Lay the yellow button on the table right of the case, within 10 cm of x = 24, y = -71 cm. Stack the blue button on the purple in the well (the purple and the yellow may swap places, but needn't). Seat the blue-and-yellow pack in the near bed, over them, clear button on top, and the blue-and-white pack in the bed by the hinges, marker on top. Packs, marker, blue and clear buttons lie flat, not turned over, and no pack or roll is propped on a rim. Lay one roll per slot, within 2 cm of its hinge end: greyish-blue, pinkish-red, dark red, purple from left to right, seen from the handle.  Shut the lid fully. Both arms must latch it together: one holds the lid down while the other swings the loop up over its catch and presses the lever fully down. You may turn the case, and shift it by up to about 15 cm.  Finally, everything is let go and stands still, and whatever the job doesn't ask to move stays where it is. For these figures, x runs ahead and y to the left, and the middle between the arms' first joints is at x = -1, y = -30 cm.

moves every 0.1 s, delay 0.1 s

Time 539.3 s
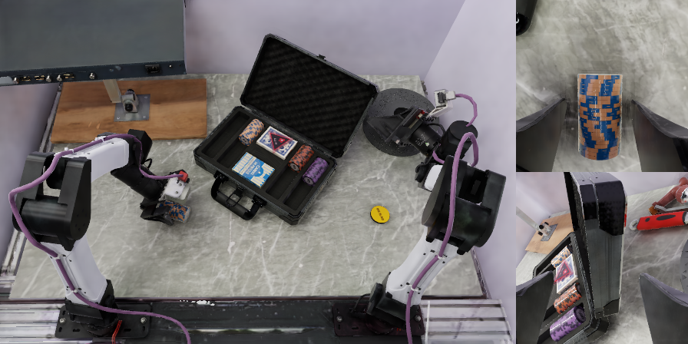C559 R576693407440501580563563546084 L453731358567572480471500404066

R500508505497503502500
R500508505497502502500
R500508504497502502500
R501507502497501502500
R501503501
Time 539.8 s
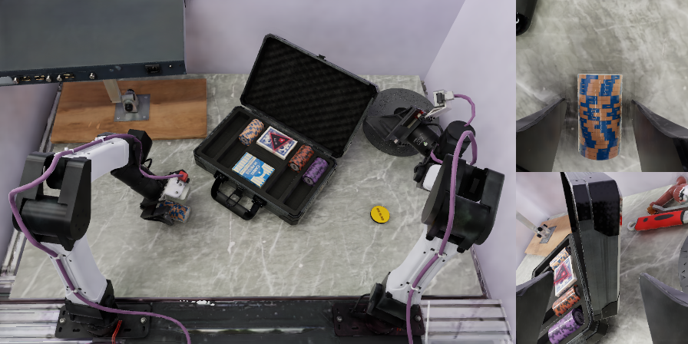C559 R576694408442501581563564544084 L453731358567572480471500404066

hold
hold
hold
L500500500500500500461
L500500500500500500461
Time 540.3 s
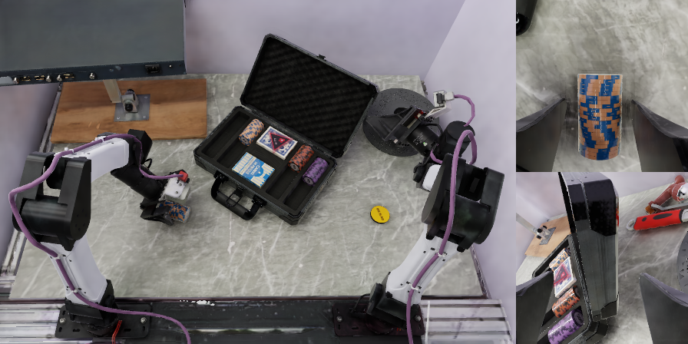C559 R576695408442501582562565543084 L453731358567572480471500404060

L500500500500500500472
L500501501500500500488
L500501501500500500488
L500501501500500500488
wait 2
L500494501503500500490
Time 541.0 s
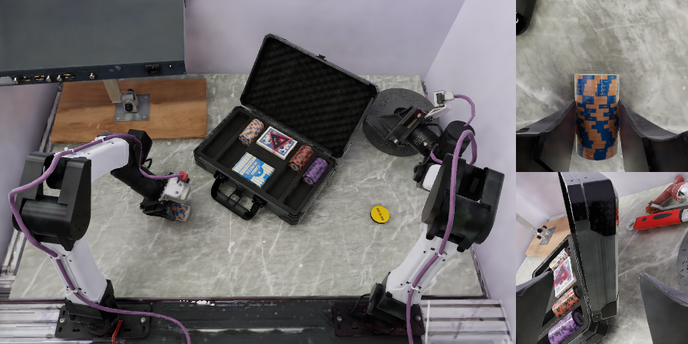C559 R576695408442502582562565543084 L453731357567572480471500404040

L500488501506500499490
L500474501511500498490
L501460501516500497490
L502450503517498497490
L503447504515496497490
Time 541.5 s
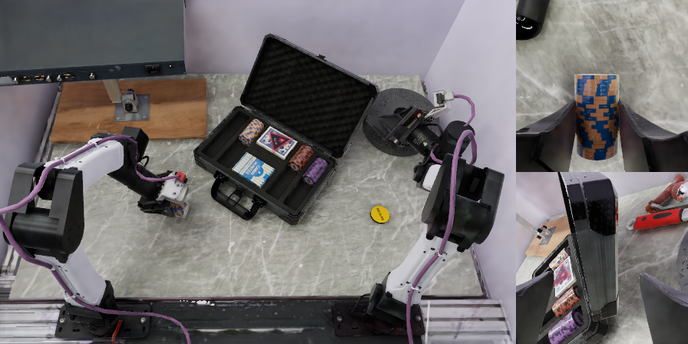C559 R576695408442502582562566543084 L453724358568573488471511405040

L506452506507490497490
L510456510500485497490
L516460523497481496490
L521461534497479496490
L518469533498481496490
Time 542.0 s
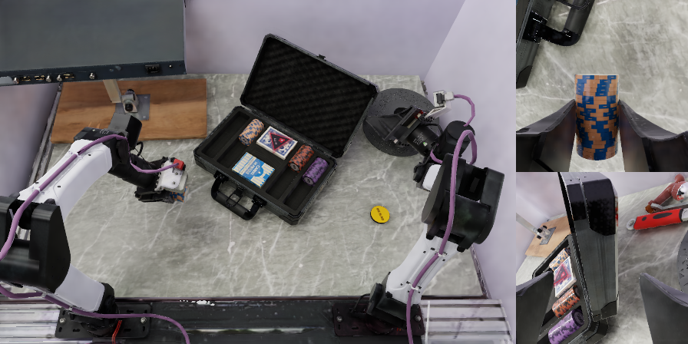C559 R576695408442502582562566543084 L455709361569572501483518403040

L520473539499480495490
L521478544499478495490
L521481544500479496490
L524480550501478495490
L525479554502477495490
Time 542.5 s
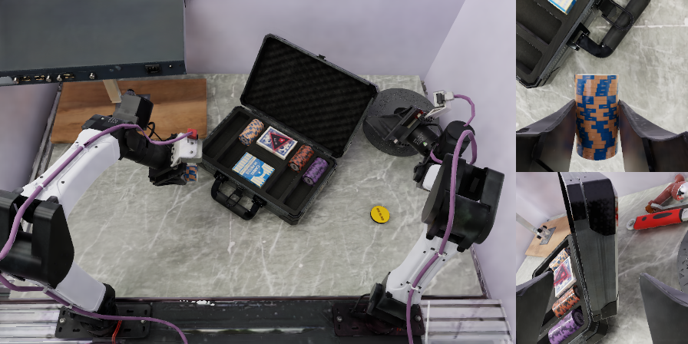C559 R576695408442502582562566543084 L462703370569571512504512401040

L523480552503479495490
L525480555504478494490
L525480556504476494490
L524480553505478494490
L526479556506477494490
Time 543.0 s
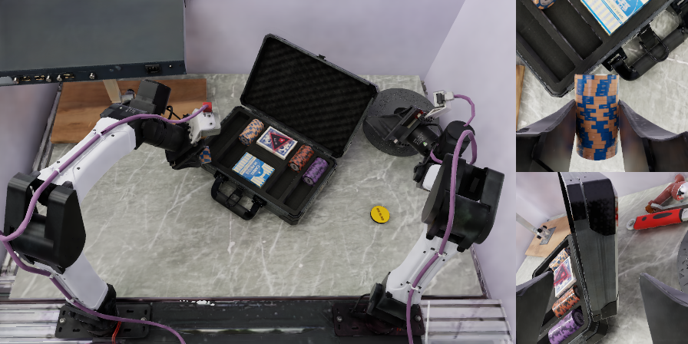C559 R576695408442502582562566543084 L469702383565572524527507404040

L526478558506476494490
L524477555507478494490
L525478558507477493490
L525479558507476493490
L523479554507478493490
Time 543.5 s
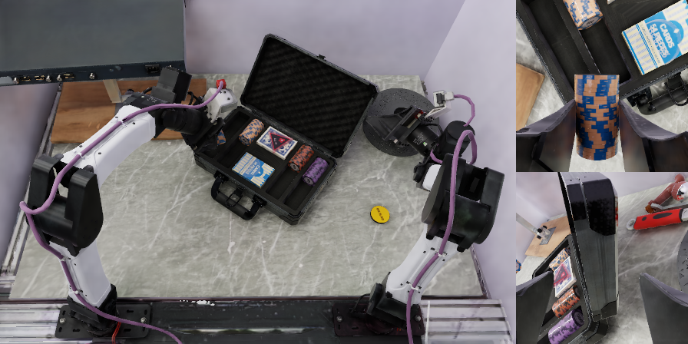C559 R576695408442502582562566543084 L476702395559573536549503413040

L526481556508477493490
L526483557508476493490
L523482553509479493490
L523487552509479493490
L520489548509480493490
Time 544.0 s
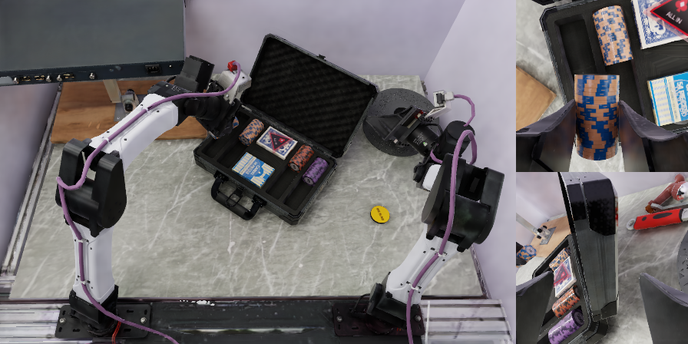C559 R576695408442502582562566543084 L483704408550574546567501426040

L519488547509481493490
L518490542510485493490
L515490535511488493490
L513488531512490494490
L513486530513492494490
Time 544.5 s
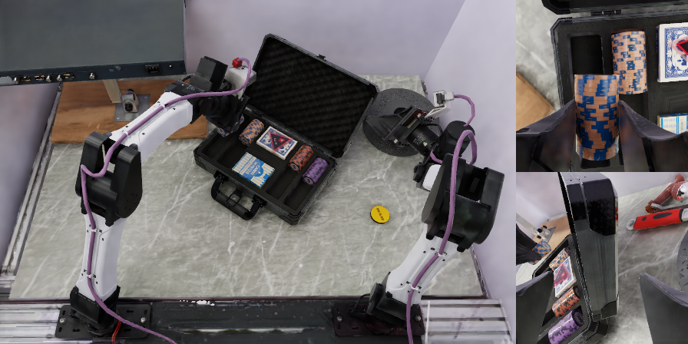C559 R576695408442502582562566543084 L486711415543575551578499437040

L513486529512493494490
L513487528512494494490
L512488527511494494490
L512487527512494494490
L513486526512495494490
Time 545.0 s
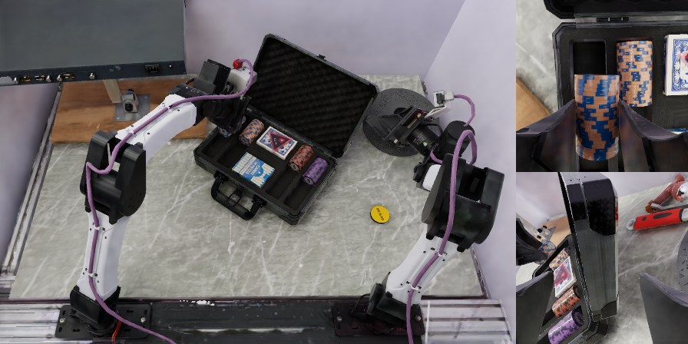C559 R576695408442502582562566543084 L487714417541575553580498440040

L512483525512496494490
L511483523511496495490
L511482522511496495490
L510481522511496495490
L511480522511497495490
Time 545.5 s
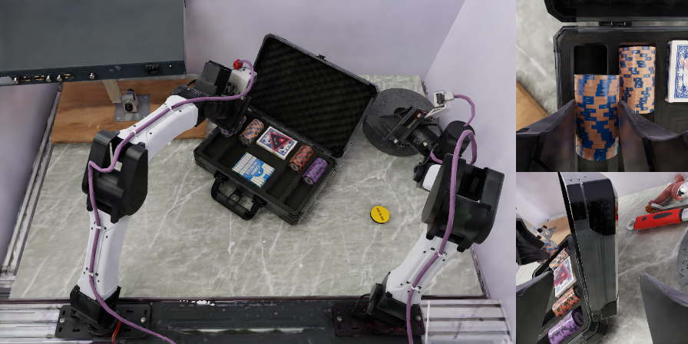C559 R576695408442502582562566543084 L487715418540574554581498441040

L511480522511497495490
L510480521511498495490
L509480518510498495490
L506482515508499496490
L504486510506499497490
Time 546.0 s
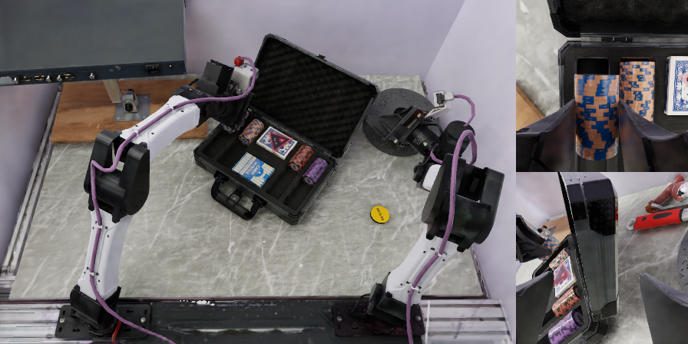C559 R576695408442502582562566543084 L489713422541570558582500443040

L503491506504500498490
L501497502
hold
L499502498
L499502498
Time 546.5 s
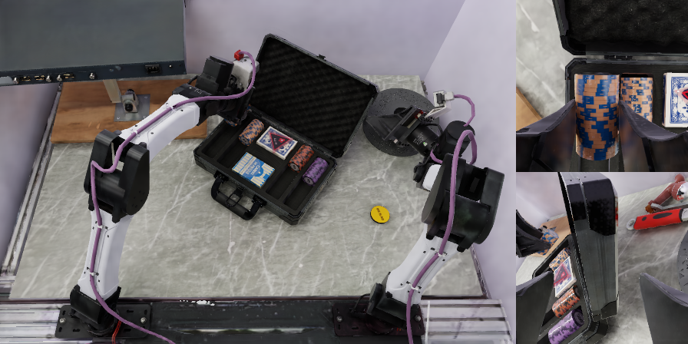C559 R576695408442502582562566543084 L490710425542566562583500444040

L499502497
L499502498
L499502498
L499502498
L498502498
L498502498
L497510499498500502490
L496517499497500502490
L496517499496500502490
L496523499495500503490
L495527499495500503490
L495527499495501503490
L495525500495501503490
L496522499496501503490
L497521499496501502490
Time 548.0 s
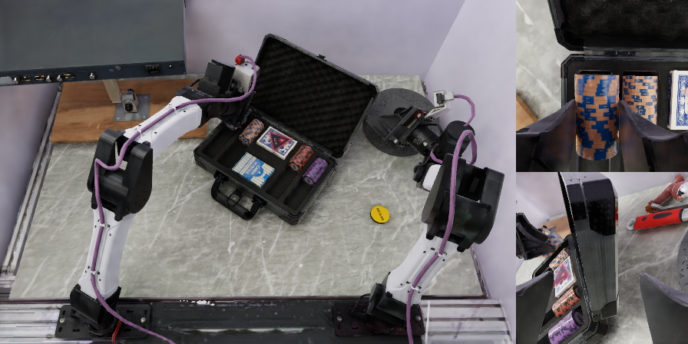C559 R576695408442502582562566543084 L490714424541568560583500444040

L498520499496501502490
L497520499496501502490
L498520499496501502490
L498517499497501502490
L498513499497501502490
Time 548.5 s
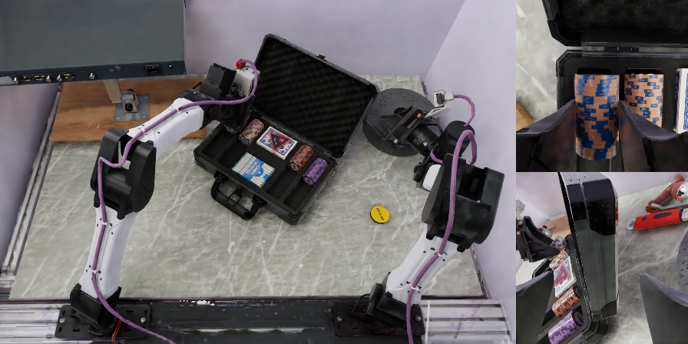C559 R576695408442502582562566543084 L490719424540570559583500444040

L498509500
L497509500
L497509500
L497508500
L498508500
L498507499
L498507498
